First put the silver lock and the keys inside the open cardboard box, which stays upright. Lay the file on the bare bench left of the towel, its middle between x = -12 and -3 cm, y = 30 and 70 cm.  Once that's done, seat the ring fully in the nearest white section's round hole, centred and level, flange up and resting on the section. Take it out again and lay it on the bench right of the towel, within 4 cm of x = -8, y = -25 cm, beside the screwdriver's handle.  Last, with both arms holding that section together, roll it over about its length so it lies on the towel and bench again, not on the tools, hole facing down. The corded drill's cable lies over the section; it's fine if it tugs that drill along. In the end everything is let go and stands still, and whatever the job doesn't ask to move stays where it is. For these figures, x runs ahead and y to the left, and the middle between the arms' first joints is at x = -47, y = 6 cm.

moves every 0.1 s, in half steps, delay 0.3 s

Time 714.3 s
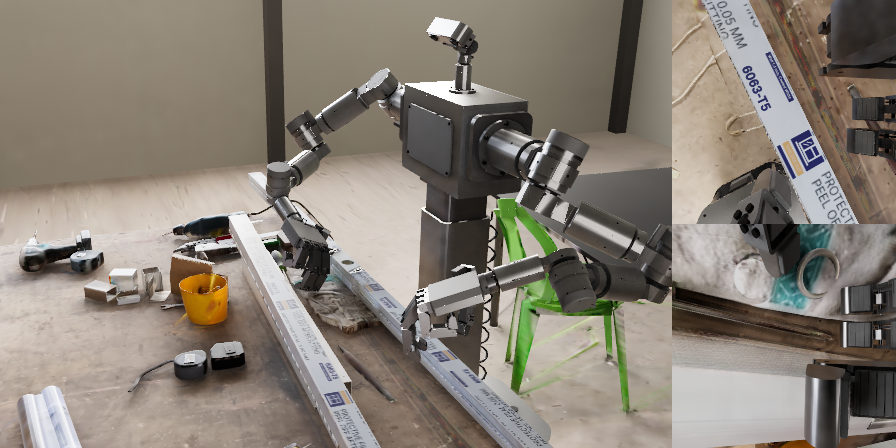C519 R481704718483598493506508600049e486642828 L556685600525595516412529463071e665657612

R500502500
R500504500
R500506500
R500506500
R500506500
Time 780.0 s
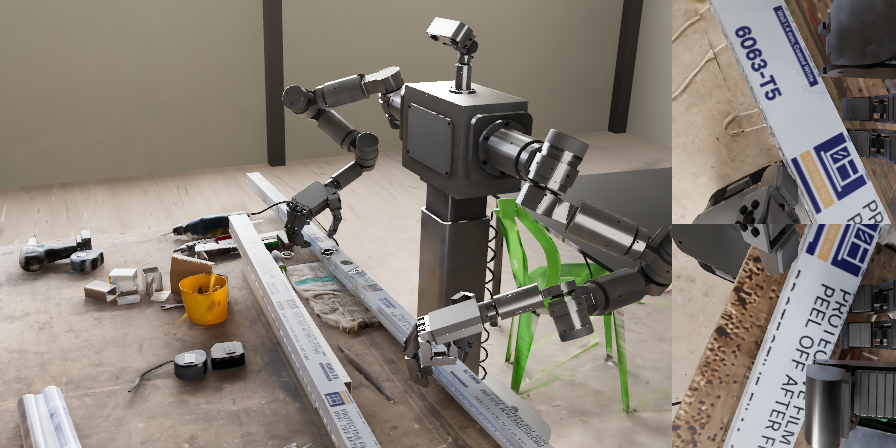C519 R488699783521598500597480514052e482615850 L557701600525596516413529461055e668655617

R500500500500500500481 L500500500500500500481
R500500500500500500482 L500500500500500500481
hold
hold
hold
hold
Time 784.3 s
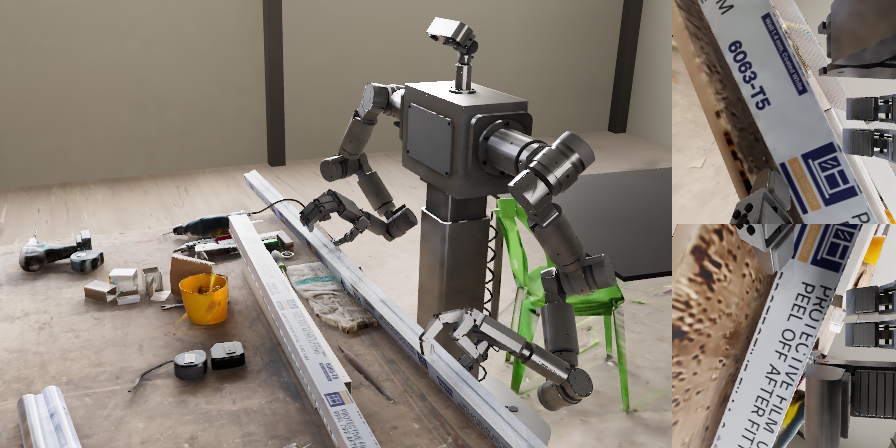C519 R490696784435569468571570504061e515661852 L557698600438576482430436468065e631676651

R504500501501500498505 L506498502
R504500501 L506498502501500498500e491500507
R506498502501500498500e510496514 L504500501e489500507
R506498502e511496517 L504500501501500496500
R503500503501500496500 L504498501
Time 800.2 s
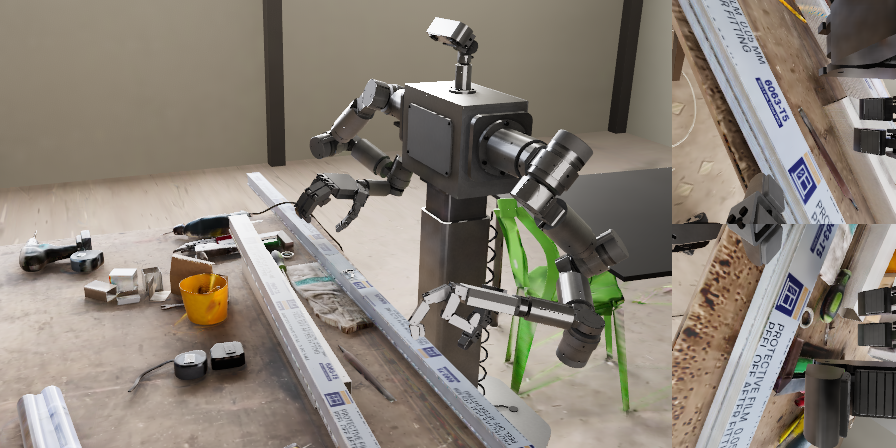C519 R493685781463590479591540511085e507645864 L557685601467594495413467464085e641670659

R480480495513500469505 L486484491507500468505
R481480493511500468506e466418505 L486484491507500467507e548484369
R483480494512500466505e433394468 L484484490507502467506e540476344
R489486496507500481500 L492490493502502482500
R494492498 L498496495
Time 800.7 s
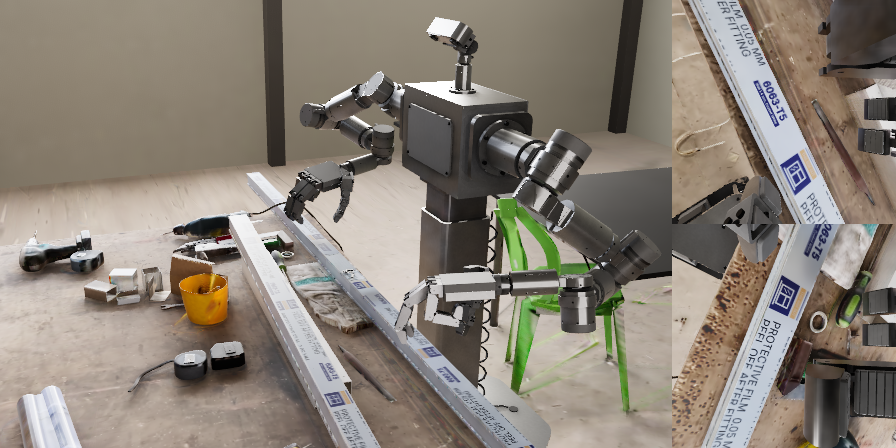C519 R489680779496599491599506515094e499627868 L553680600500600508407503462094e655667640

hold
hold
hold
hold
hold
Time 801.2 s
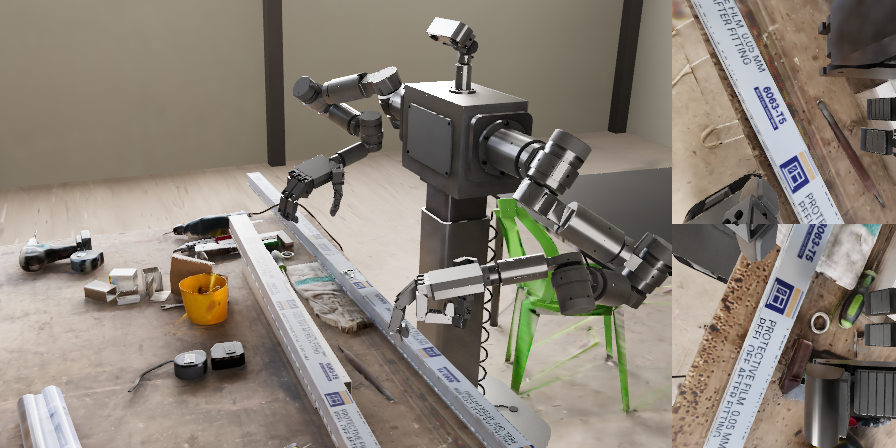C519 R486677778506600494599495515097e492615865 L551678598511599510408514463097e659665622

hold
hold
hold
hold
hold
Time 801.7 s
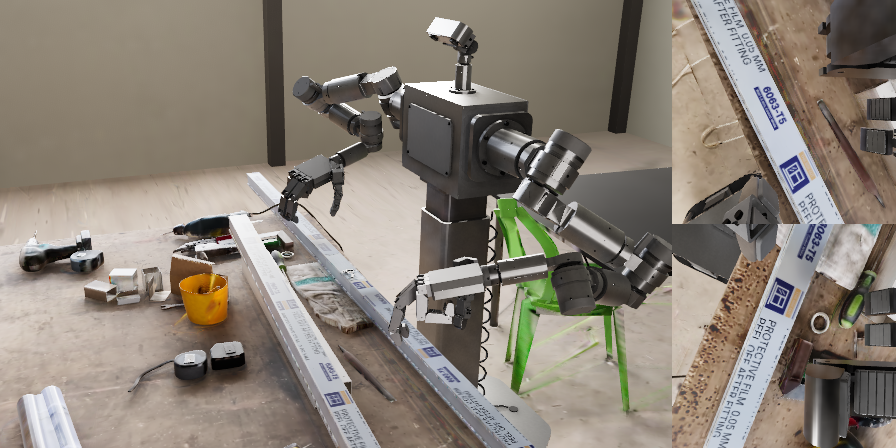C519 R486677778506600494599495515097e492615865 L551678598511599510408514463097e659665622

hold
hold
hold
hold
hold
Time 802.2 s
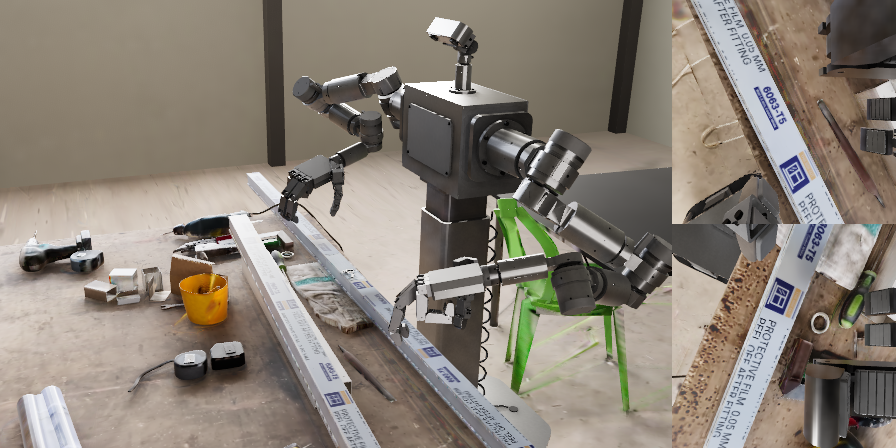C519 R486677778506600494599495515097e492615865 L551678598511599510408514463097e659665622

done
